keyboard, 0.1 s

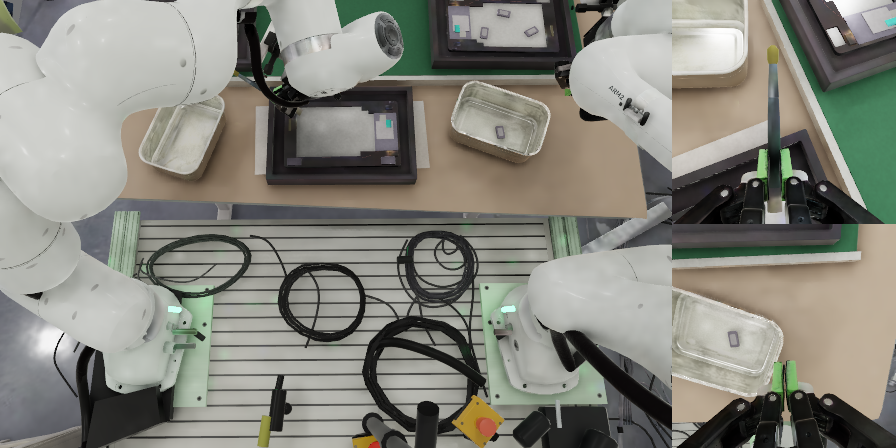R 435 813 526, 0 98 18, 100 0 0, 0. L -116 898 561, -57 80 20, 33 0 94, 8. Camera 973, 0 95 31, 100 0 0

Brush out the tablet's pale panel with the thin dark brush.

R> x1 L> x8
